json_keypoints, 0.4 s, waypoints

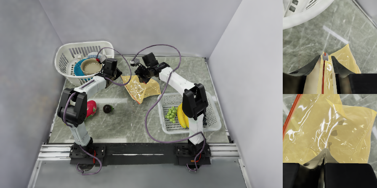R 414 0 148, 34 56 -76, 86 -51 1, 0. L 483 151 145, 81 1 -58, 39 -76 52, 22. Camera -174 12 962, 51 -2 -86, -1 -100 1
{"right": {"points": [372.9, -66.6, 238.8, 405.4, 5.6, 148.1, 422.6, -4.7, 148.3]}, "left": {"points": [385.3, 150.0, 215.2, 490.9, 135.6, 156.2, 474.6, 167.4, 134.2]}}

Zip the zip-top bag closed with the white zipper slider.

{"right": {"points": [371.5, -67.2, 230.3, 402.0, 4.1, 138.2, 419.2, -6.2, 138.1]}, "left": {"points": [384.8, 149.8, 215.3, 487.0, 143.6, 152.0, 479.4, 158.7, 141.3]}}
